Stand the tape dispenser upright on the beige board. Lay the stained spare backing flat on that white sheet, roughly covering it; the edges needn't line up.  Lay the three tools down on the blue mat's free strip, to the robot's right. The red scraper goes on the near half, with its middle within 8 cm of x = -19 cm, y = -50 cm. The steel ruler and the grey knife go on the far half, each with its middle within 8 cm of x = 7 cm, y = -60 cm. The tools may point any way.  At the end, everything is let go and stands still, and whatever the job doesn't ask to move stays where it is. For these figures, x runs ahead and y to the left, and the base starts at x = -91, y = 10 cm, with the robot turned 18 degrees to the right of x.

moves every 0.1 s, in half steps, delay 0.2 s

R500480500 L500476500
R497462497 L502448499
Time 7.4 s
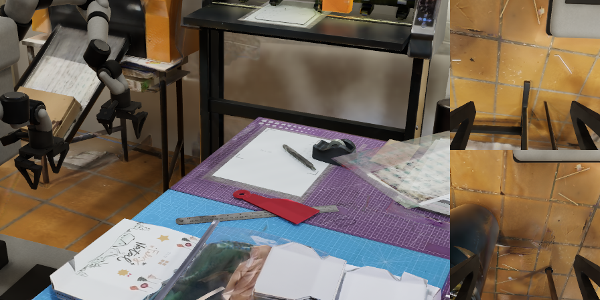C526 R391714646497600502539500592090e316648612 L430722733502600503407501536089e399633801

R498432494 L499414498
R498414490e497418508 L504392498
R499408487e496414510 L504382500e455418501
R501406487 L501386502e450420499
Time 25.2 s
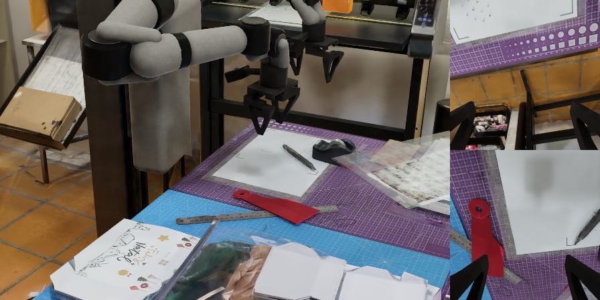C526 R528658599496600502563501578070e454602550 L557656670502600500427501569089e508580742

R550520633500544496489 L512498515499570498500
R542532613500534496487e617512553 L510494505497572499500
R540544587499528496493e596490555 L506504510501566502500
R528556545499516496500 L505504507501552502500
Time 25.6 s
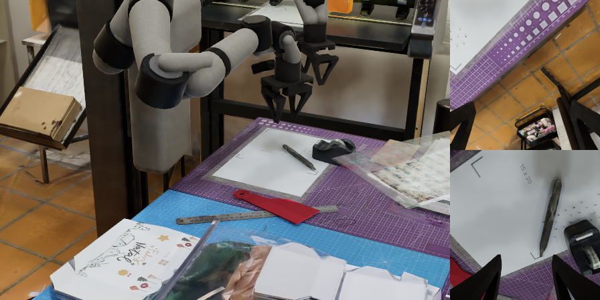C526 R538664623499600501585500553046e476614554 L558657674500600500470500596089e506579742

R515564522 L503502503499540503500
R500566504 L503500501500520500500
R500564500e507492508 L504498500
R502530506e509478507
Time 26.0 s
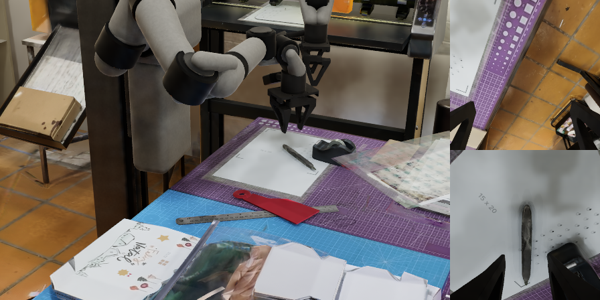C526 R542676631500600500590500543041e487616561 L558658676499600500504500600089e510581742

R505502502
R508490503
R501494504
R501496504
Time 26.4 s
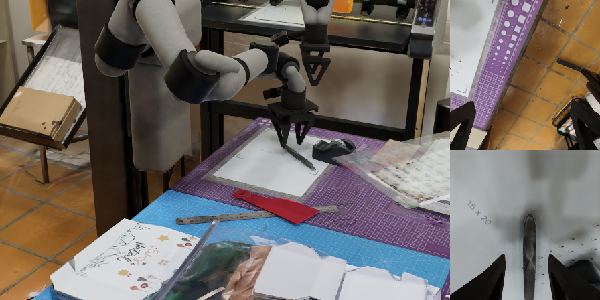C526 R542683631499600500591501542041e488615562 L559658676499600500505500600089e510581741

R501496504
R501496504
R501496502
hold
hold
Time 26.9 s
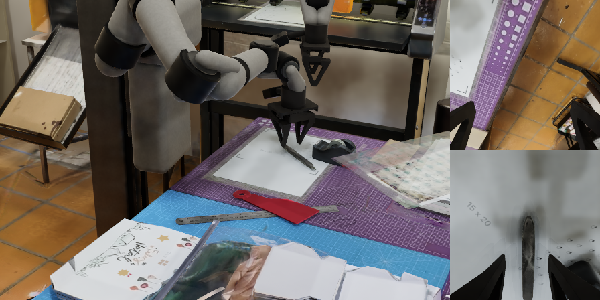C526 R542683631499600500590500543041e488615562 L559658676499600500505500600089e510581741

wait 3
R499500503
R498502505
R497504508
R496506506e507476508
R496506506e509472507
R502504499
R502506499
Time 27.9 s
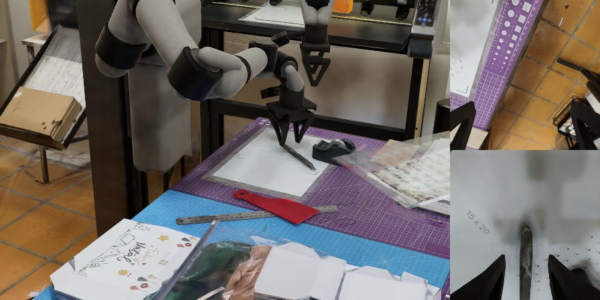C526 R541683634500600501589500545041e489614563 L559658676499600500505500600089e510581741

R499510498
R499512496
R499508496e501486504
R499510498e503486503
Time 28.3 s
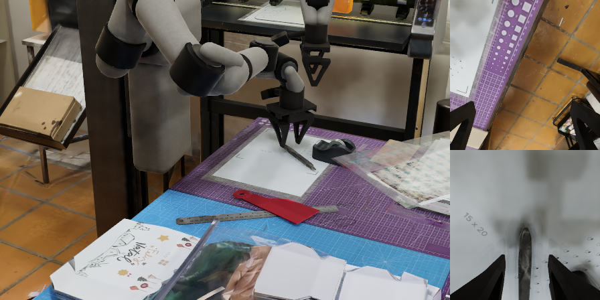C526 R541684634500600501589499545041e490612563 L559658676499600500505500600089e510581741

R501506497
R500508500
R497510499
R497508497
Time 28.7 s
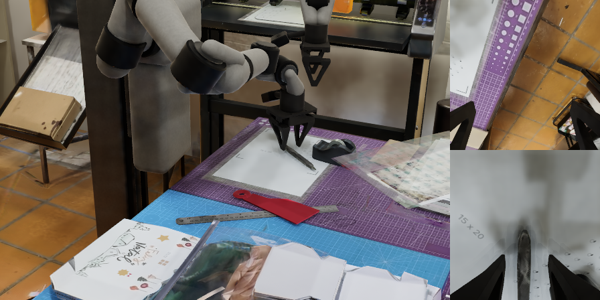C526 R542686634501600501589499545041e491612564 L559658676499600500505500600089e510581741

R499508496
R497512499
R497514499
R497512499
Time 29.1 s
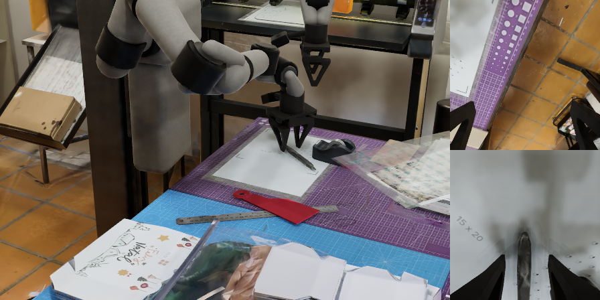C526 R542687634501600500589499545041e491612564 L559658675499600500505500600089e510581741

R499508498
R499508498
R499512498
R500500500500500500500
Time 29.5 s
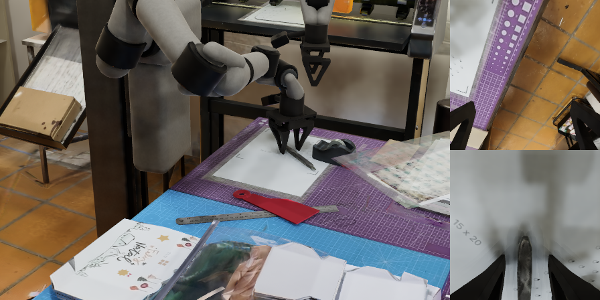C526 R542688634500600501590499545041e491613564 L559658675499600500505500600089e510581741

R500500500
hold
hold
R499500498500500500460
R499498498500500500460
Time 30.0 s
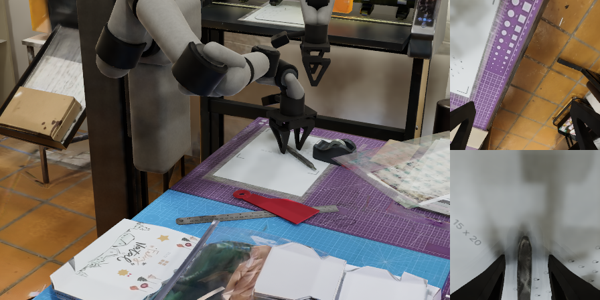C526 R542688634501600500589499545041e491613564 L559658675499600500505500600089e510581741

R499498498500500500475
R497498499500500500488
R497498499500500500488
R497498499500502500488
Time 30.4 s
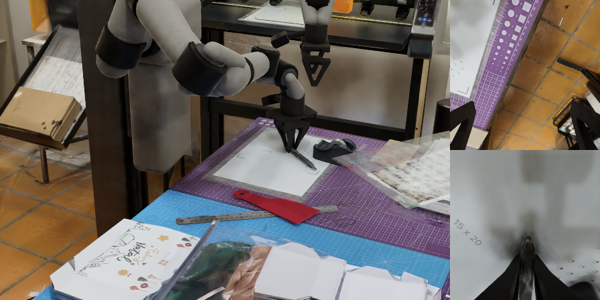C526 R542688634501600500589499545013e491613564 L559658675499600500505500600089e510581741

R499474498
R499448496
R502442450500492500490
R505456402498488501490
R500482361497490503490 L491502476500506500500
R501494356497488503490 L481506451498510501500
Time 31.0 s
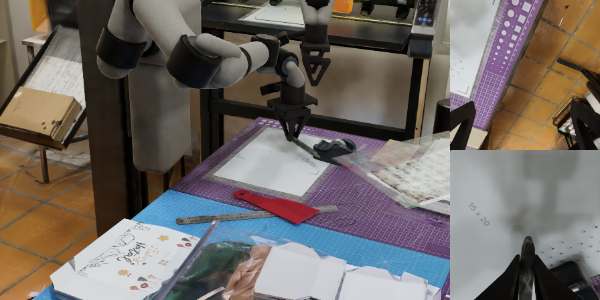C526 R542680630502600502586497550013e487608562 L559658676499600500505500600089e511581741

R504498353498486501490 L463512416498518501500
R503500357498486501490 L454516396501522502500
R501500358498488501490 L446520381503528501500
R503498362500486500490 L445520380503528501500
